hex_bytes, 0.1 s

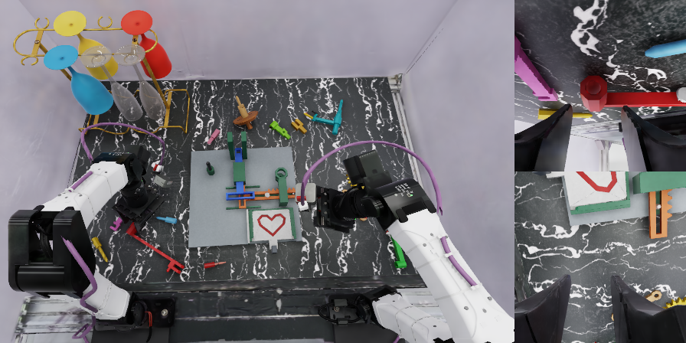R 172 675 148, -52 85 4, 8 0 100, 38. L -342 802 156, -14 97 -22, 87 1 -50, 46. Camera 839, 1 93 37, 100 -1 0

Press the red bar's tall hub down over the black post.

80080080080080080092180A7FF81F8008008007F8
